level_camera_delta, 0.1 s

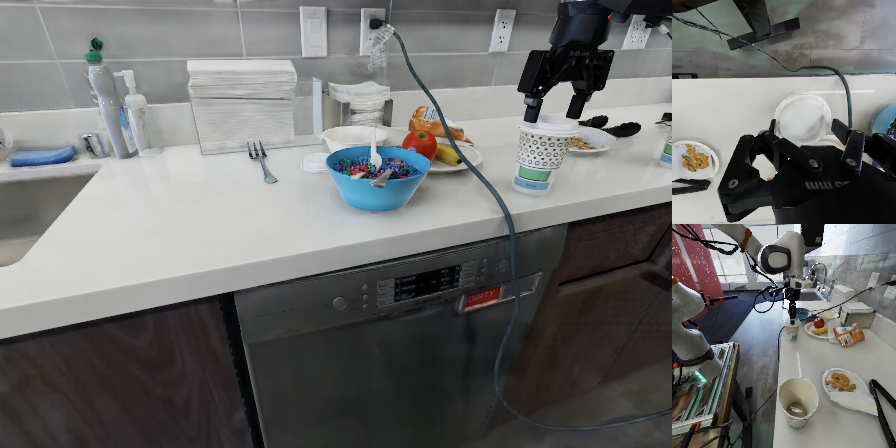R 361 123 556, 0 100 0, -96 0 -30, 88. Camera 248, 0 50 87, 100 0 0

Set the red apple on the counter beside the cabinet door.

R500499501500500499501
